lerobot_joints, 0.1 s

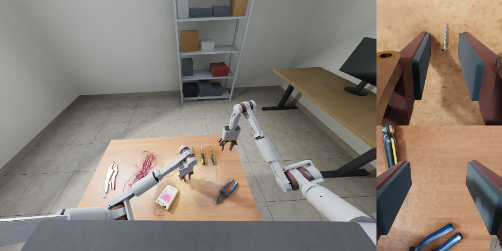R joints 144 -86 -112 -67 22 117 18, 596 -217 129, 0 -1 -100, 4 -100 1, 45. L joints -105 -103 148 -86 -6 105 -89, 453 39 16, 0 0 -100, 47 -88 0, 23. Torso joints 601. Base. Camera 114 0 816, 71 3 -70, 1 -100 -3
{"right_j1.pos": 143.9, "right_j2.pos": -85.7, "right_j3.pos": -111.6, "right_j4.pos": -67.4, "right_j5.pos": 21.7, "right_j6.pos": 116.9, "right_j7.pos": 17.9, "right_grip.pos": 58, "left_j1.pos": -104.7, "left_j2.pos": -102.7, "left_j3.pos": 148.5, "left_j4.pos": -86.5, "left_j5.pos": -6.1, "left_j6.pos": 104.6, "left_j7.pos": -88.6, "left_grip.pos": 29, "t1.pos": 601.0, "forward.pos": 0.0, "left.pos": 0.0, "turn_left.pos": 0.0}

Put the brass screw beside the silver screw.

{"right_j1.pos": 143.9, "right_j2.pos": -85.7, "right_j3.pos": -111.6, "right_j4.pos": -67.4, "right_j5.pos": 21.7, "right_j6.pos": 116.9, "right_j7.pos": 17.9, "right_grip.pos": 59, "left_j1.pos": -104.9, "left_j2.pos": -102.7, "left_j3.pos": 148.4, "left_j4.pos": -88.6, "left_j5.pos": -6.3, "left_j6.pos": 107.2, "left_j7.pos": -88.6, "left_grip.pos": 31, "t1.pos": 601.0, "forward.pos": 0.0, "left.pos": 0.0, "turn_left.pos": 0.0}
